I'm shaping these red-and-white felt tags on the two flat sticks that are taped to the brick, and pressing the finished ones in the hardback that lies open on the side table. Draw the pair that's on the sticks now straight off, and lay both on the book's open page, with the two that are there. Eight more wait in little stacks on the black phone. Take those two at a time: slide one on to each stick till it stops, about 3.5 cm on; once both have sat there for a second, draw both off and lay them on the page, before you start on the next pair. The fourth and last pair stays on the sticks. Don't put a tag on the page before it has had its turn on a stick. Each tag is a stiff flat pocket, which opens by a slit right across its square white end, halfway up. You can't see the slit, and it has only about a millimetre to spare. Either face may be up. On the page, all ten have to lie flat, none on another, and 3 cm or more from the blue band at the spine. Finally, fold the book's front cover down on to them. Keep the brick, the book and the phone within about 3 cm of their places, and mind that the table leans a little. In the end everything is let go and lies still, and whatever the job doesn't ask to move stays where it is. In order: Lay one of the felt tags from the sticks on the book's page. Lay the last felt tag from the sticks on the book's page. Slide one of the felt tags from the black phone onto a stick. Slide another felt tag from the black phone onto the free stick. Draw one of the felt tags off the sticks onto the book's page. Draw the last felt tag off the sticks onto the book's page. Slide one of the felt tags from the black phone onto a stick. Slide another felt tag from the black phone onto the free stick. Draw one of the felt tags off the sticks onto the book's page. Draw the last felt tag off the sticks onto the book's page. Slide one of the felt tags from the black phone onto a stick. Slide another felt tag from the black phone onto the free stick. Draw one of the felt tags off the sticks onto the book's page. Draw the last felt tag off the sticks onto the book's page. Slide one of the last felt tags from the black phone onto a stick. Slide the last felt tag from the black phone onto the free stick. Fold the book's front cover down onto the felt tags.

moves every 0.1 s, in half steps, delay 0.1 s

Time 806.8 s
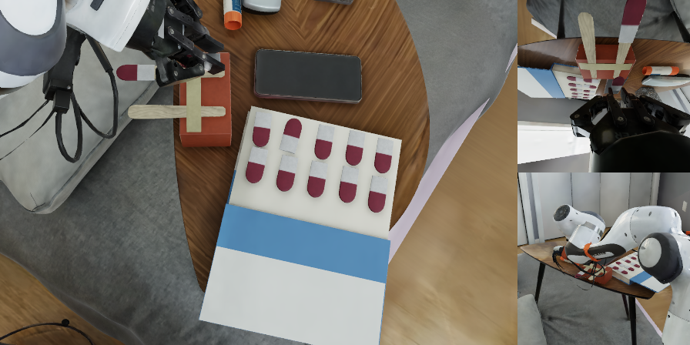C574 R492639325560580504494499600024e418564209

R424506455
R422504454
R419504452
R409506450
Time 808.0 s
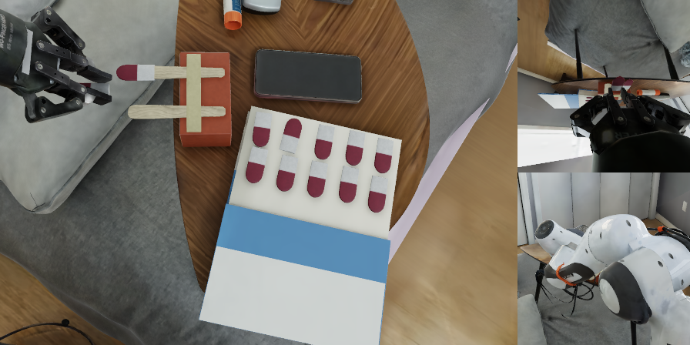C574 R457640313558581504495499600024e374551207

R486532477
R497534486e487502506
R504536491504502505490
R506534494504502505490
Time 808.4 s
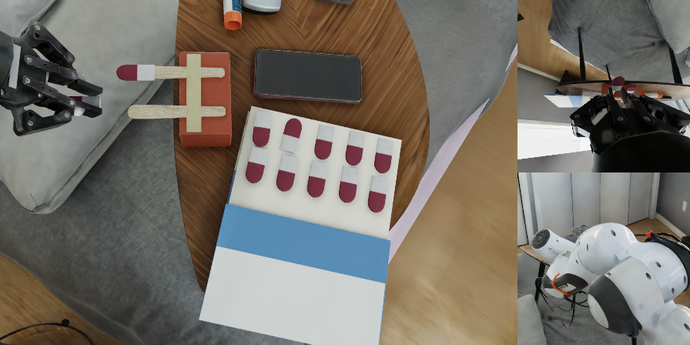C574 R455643311561579502495501600024e367551208

R505528496504502505490
R508520498504502505490
R514516500
R519514500
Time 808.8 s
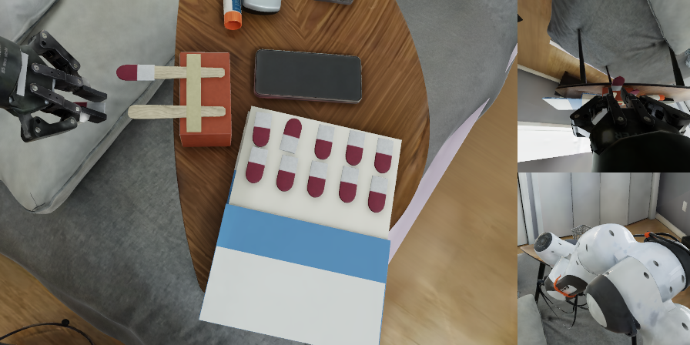C574 R455646310560580503495501600024e367552208

R518512502
R512510503
R508508505
R506506506
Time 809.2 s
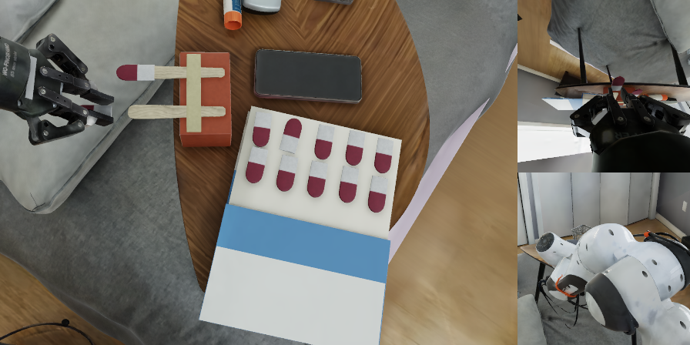C574 R457646310561580502496501600024e368552209

R504506505
R504506505
R504504505
R502504504
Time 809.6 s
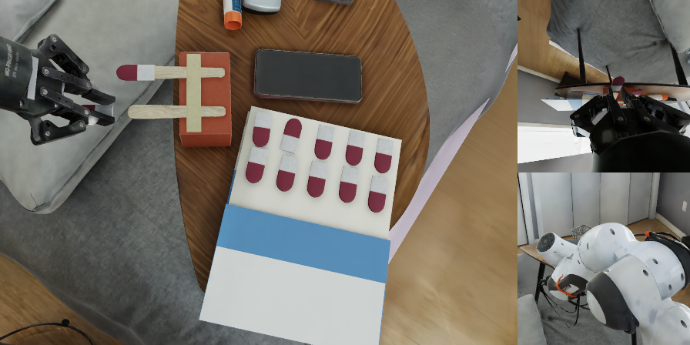C574 R458647310560580503496500600024e369552209

R501502503
hold
hold
hold
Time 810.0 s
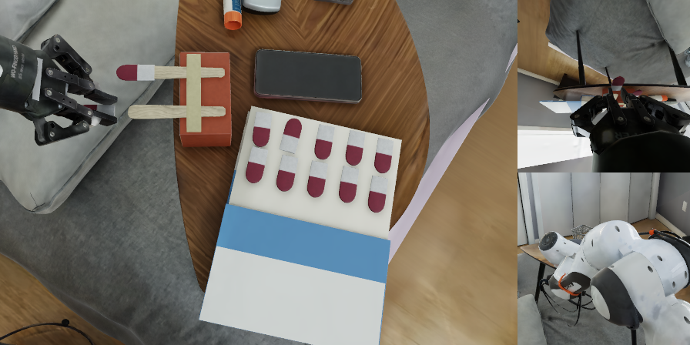C574 R458648310558581504495499600024e371551209

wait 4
R507498497
R513498499
R517498499498498499490
R522500500
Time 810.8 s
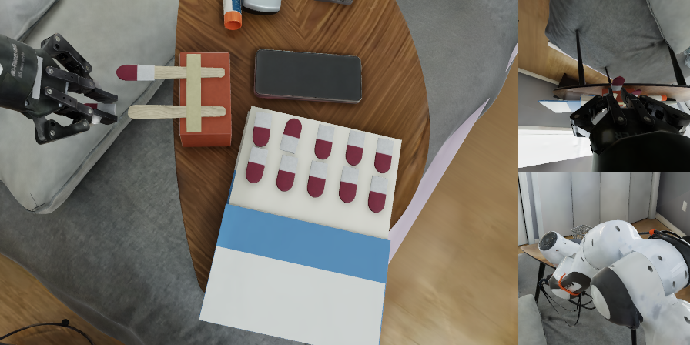C574 R458647310559581504495499600024e371551209

R521500501
R519502503
R512504503
R505504503
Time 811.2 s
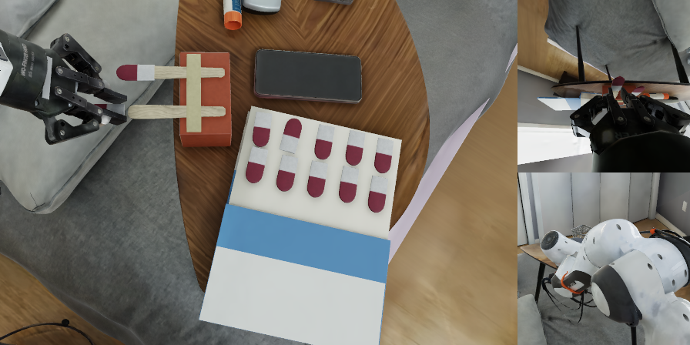C574 R462647310560580503495500600024e373551209

R501504503
R498504503
R497504501
R498504499
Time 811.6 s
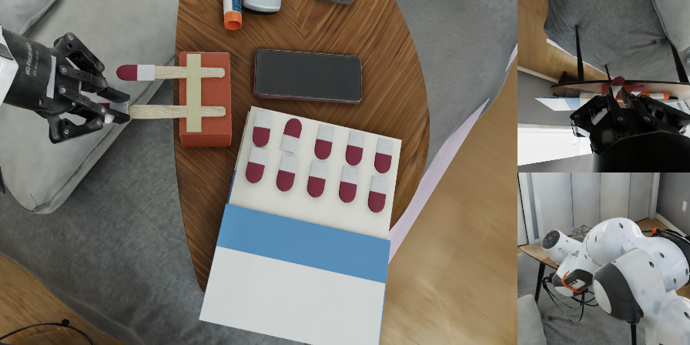C574 R462647311560580504494499600024e374551209

hold
hold
hold
hold
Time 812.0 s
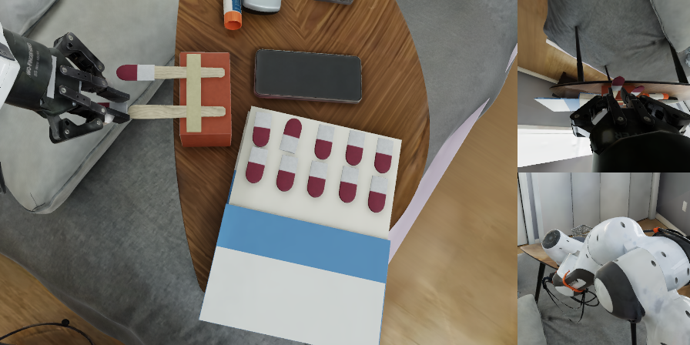C574 R462647311559581504494499600024e375551209

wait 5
R501502498
hold
hold
hold
hold
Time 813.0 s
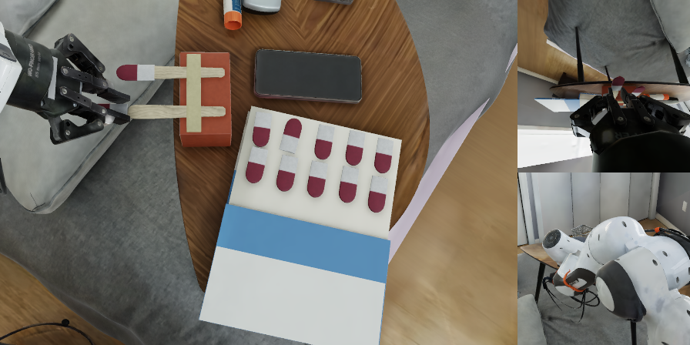C574 R462648311558581504494499600024e376551209

R503500499
R507500500
R509500501
R509498501
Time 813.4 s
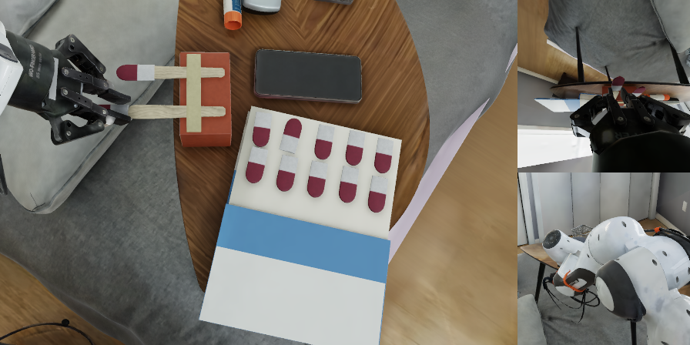C574 R462648310558581504494500600024e376551209

R511496502
R512496503
R509494504
R507494504
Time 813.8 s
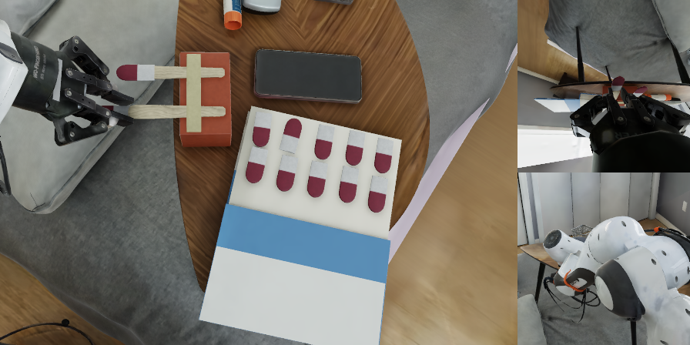C574 R463648310558581503495500600024e376551209

R504494505
R504494505
R504494505
R504494505
R504494505
R504494505
R504494505
R504494505
R504494505
R504494505
R504494505
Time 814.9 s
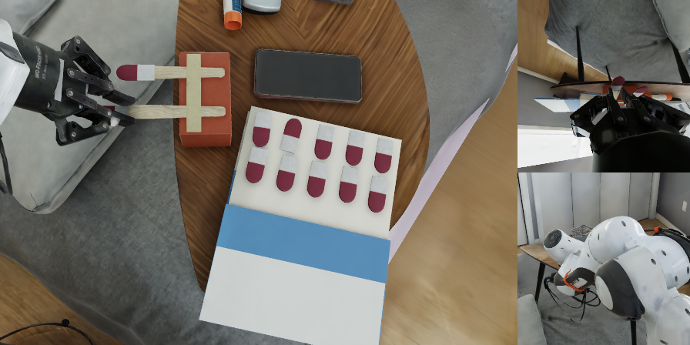C574 R464648310558581503495500600024e376551209

R502494504
R502496504
R501496503
hold
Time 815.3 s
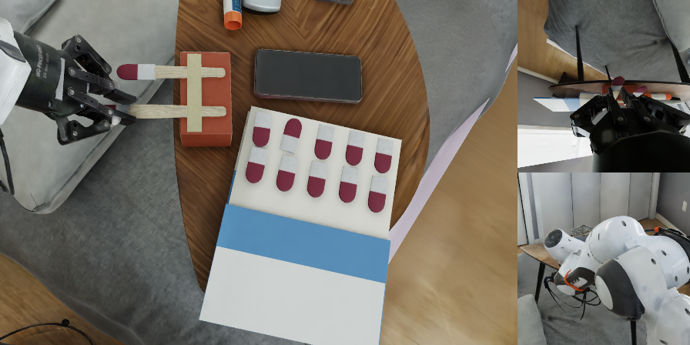C574 R464648310559581504494500600024e376551209

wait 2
R490500501
R483502501
R481504500
R474506500
R468510498
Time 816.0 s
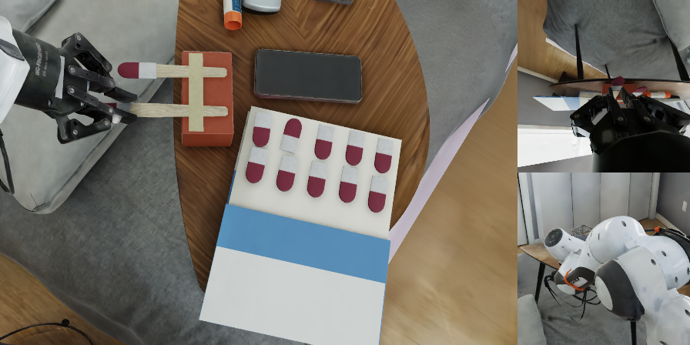C574 R465647311559581504494499600024e376551209

R466512497
R464514496
R465514491
R469518485
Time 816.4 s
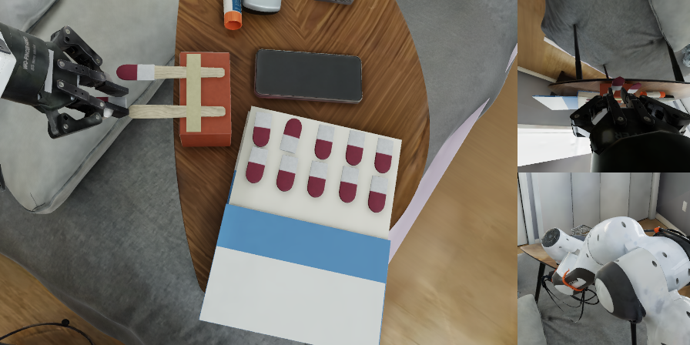C574 R462645312560580506493498600024e374551208

R474524481
R481530478495502504490
R485536476494502506490
R486538474494502506490
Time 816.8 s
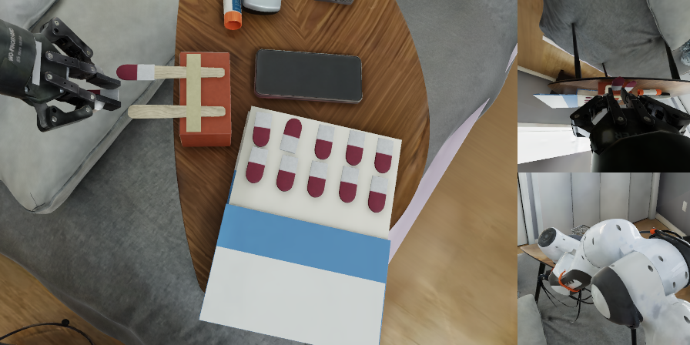C574 R460643313561579507493497600024e371551209

R485540476496502507490
R485536478496502507490
R488528485497502505490
R492516495
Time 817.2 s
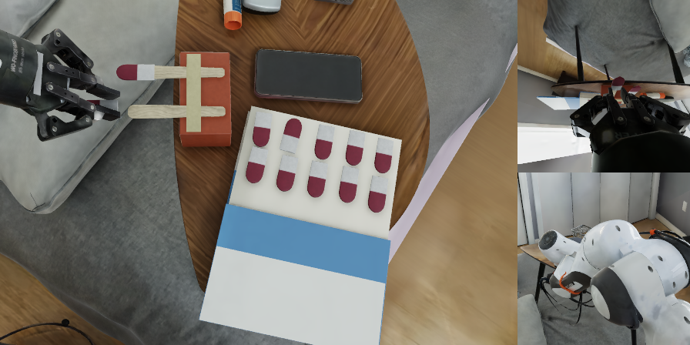C574 R459646311560580504493500600024e371551208

R496506499
R496502502
R498500503
hold
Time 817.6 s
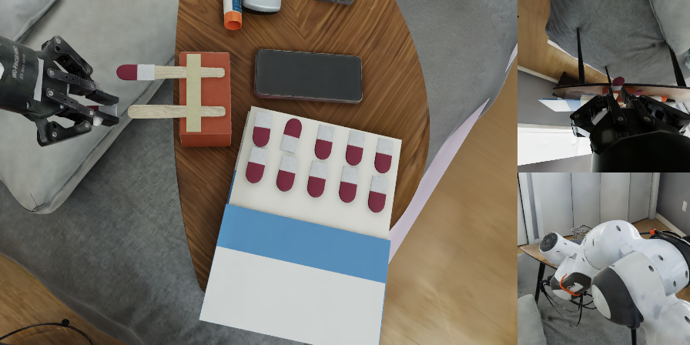C574 R458648310559581504493500600024e371551208

hold
hold
R501496503
R501496503
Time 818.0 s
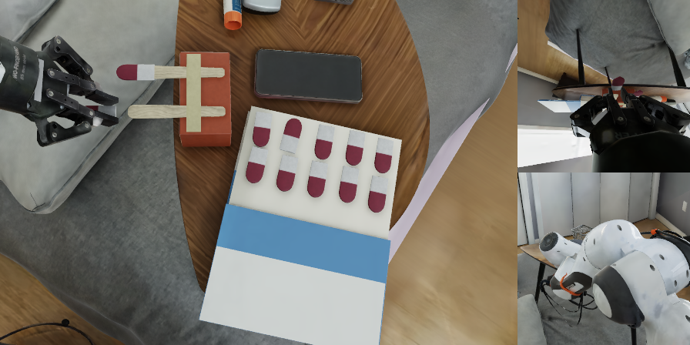C574 R458648310559581504494500600024e372551208

R502496501
R503494499
R506494499
R506496499
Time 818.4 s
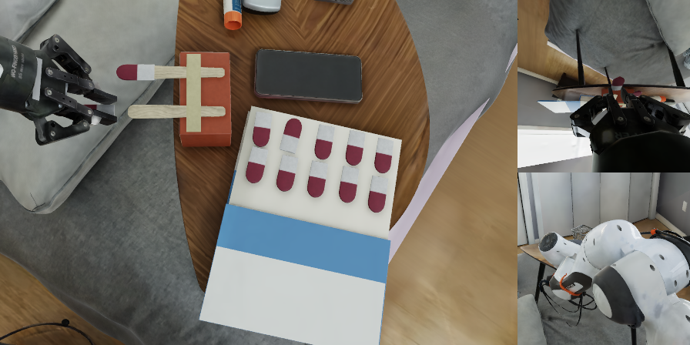C574 R458648311559581504494499600024e372551208

R504496498
R504498498
hold
hold
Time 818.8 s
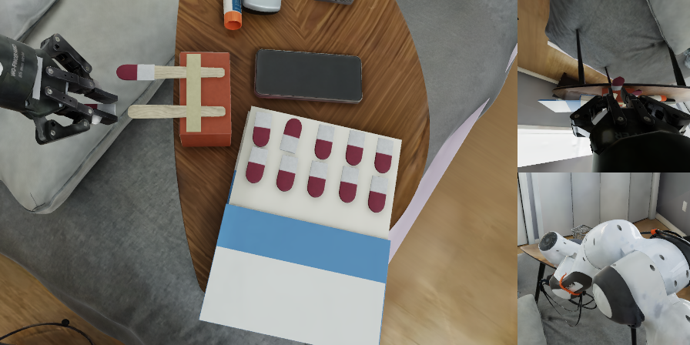C574 R458647310559581504494499600024e372551208

R507500500
R513498502
R513498502
R514498504501498498490
R514500504
R511500505
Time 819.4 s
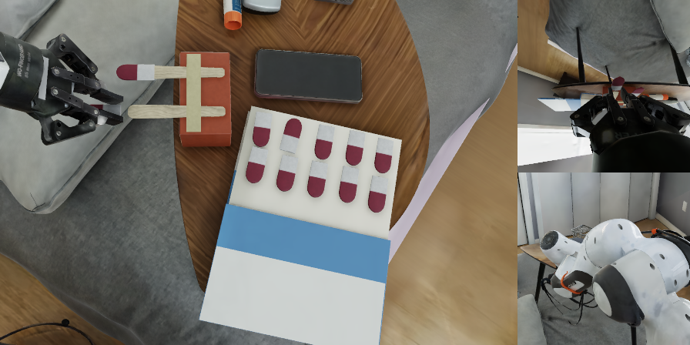C574 R460647310559580503495500600024e373551208

R506502506
R501502506
R498502506
R498502503
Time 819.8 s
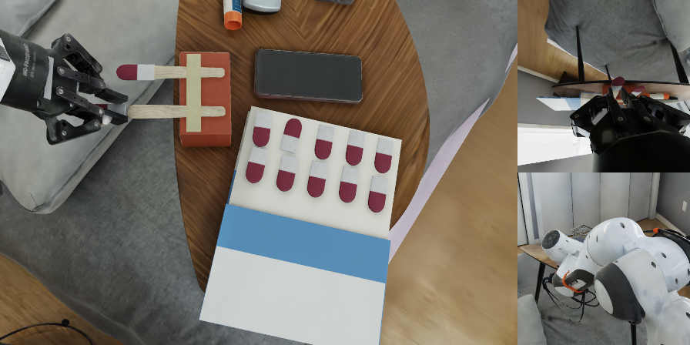C574 R462647310559580504494500600024e374551208

R498502503
R498502503
R498502503
R498502503
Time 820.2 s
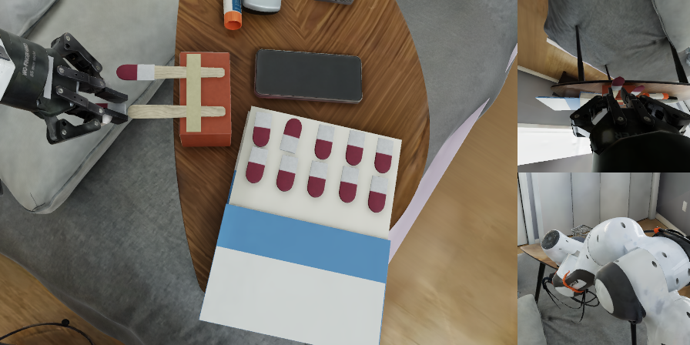C574 R462647310560580504494500600024e375551208

hold
hold
hold
hold
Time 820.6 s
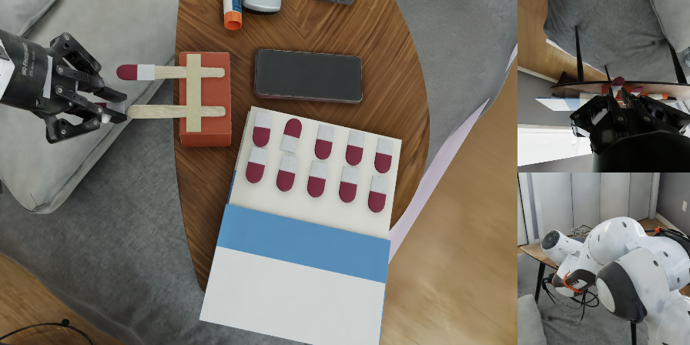C574 R461647311559580504494499600024e375551208

hold
R503502499
hold
hold
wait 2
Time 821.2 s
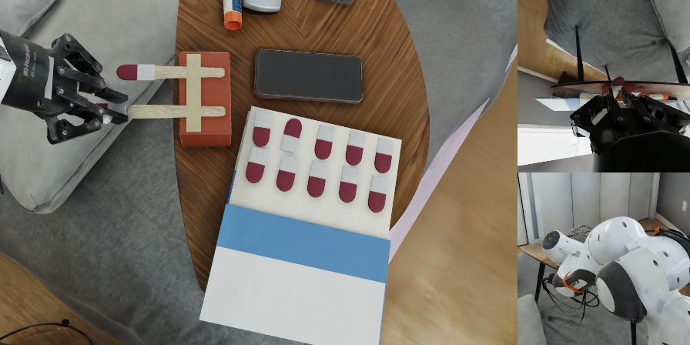C574 R462647311560580504494499600024e375551208

hold
R503500502
R508500503
R511500502
R512500500
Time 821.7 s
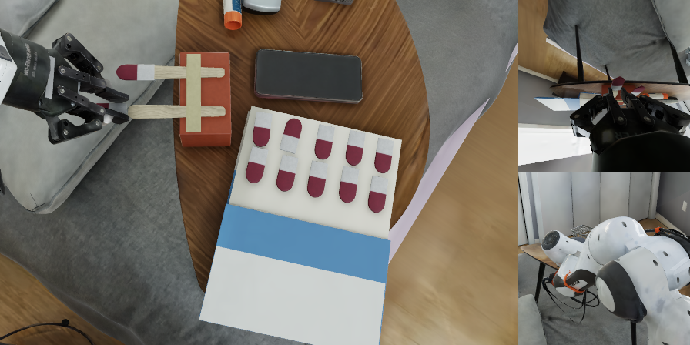C574 R462647311560580504494500600024e376551208

R509500501
R504500501
hold
hold
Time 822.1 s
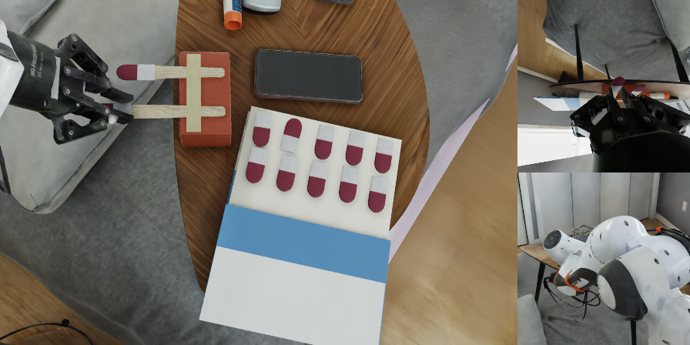C574 R463647311560580504494499600024e377551208

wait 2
R511500502
R521500501
R521500501
R524500499
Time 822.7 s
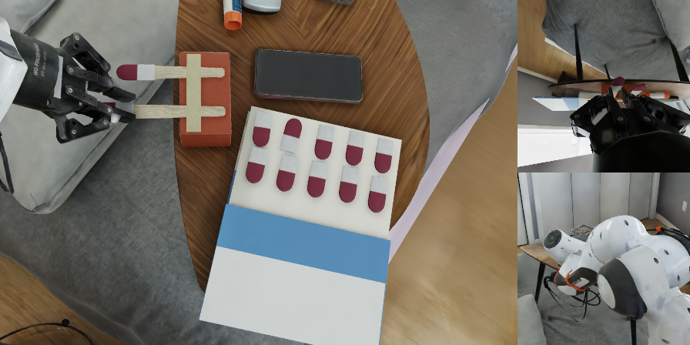C574 R464647311560580505494498600024e377551209

R524500499
R524500499
R520500499
R520500499
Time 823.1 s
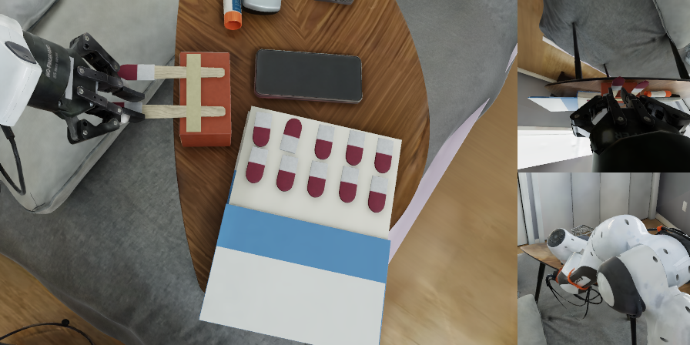C574 R467648311559580506494497600024e378551210

R523500498
R525500498
R524500499495500497490
R520498499495500497490
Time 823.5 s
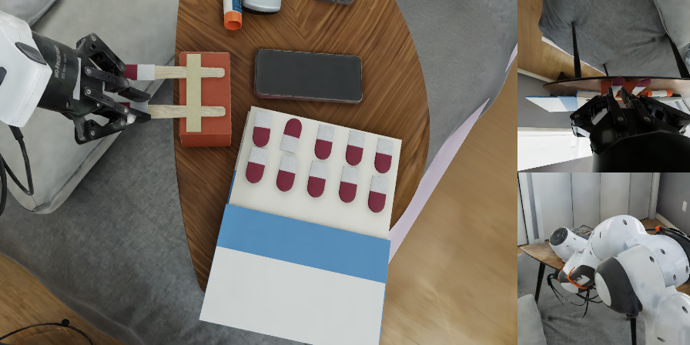C574 R469648311559581506493497600024e378552211

R516498498495500497490
R513498499
R511498498
R511498498
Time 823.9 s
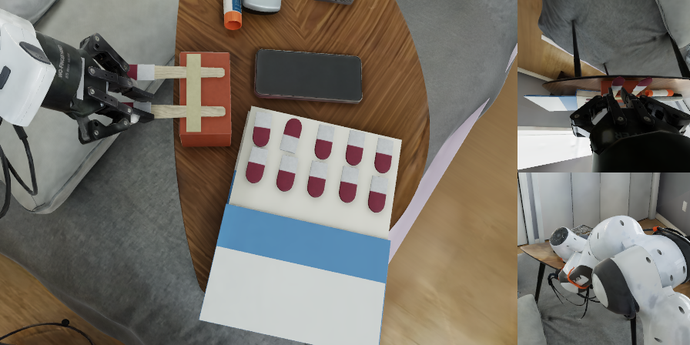C574 R470648311559581506493498600024e377552212

R511498498
R508498498
R508498498
R506498499
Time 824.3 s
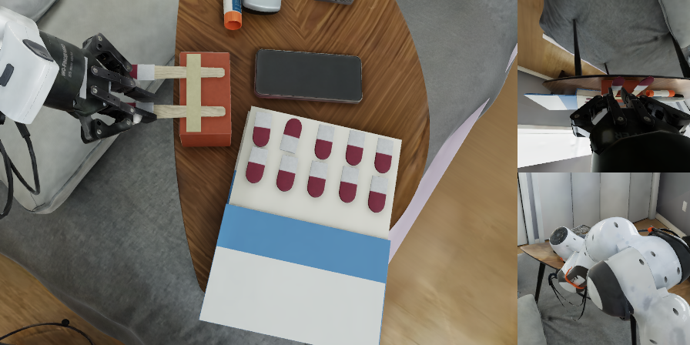C574 R471648311559580505493499600024e375553214

R504498498
R504498498
R504498498
R504498498
R504498498
R504498498
R504498498
R504498498
R504498498501500498516
